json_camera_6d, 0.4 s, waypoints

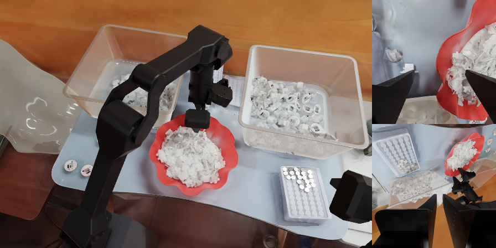R 263 102 394, -30 -18 94, -89 -29 -35, 10. L 34 -17 681, -2 67 74, -10 74 -67, 85. Camera 636, -1 -49 -87
{"right": {"position": [0.263, 0.102, 0.394], "rotation": [-0.334, 0.940, 0.073, -0.892, -0.290, -0.346], "gripper": 0.010}, "left": {"position": [0.034, -0.017, 0.681], "rotation": [0.995, 0.089, -0.053, -0.102, 0.737, -0.668], "gripper": 0.085}}

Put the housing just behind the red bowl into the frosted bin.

{"right": {"position": [0.262, 0.102, 0.395], "rotation": [-0.334, 0.940, 0.072, -0.892, -0.290, -0.347], "gripper": 0.011}, "left": {"position": [0.031, -0.047, 0.670], "rotation": [0.987, 0.153, -0.050, -0.155, 0.809, -0.567], "gripper": 0.064}}
